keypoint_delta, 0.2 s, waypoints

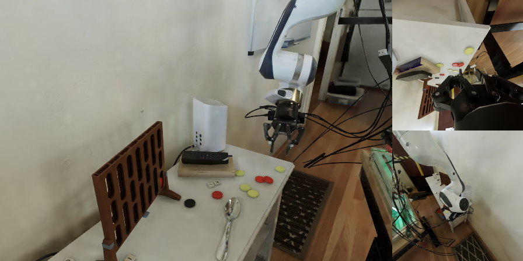R 281 429 756, -26 72 -64, 90 -5 -43, 46. Camera 507, 0 42 91, 100 0 0

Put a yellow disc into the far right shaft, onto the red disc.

R498521513497493493508499497
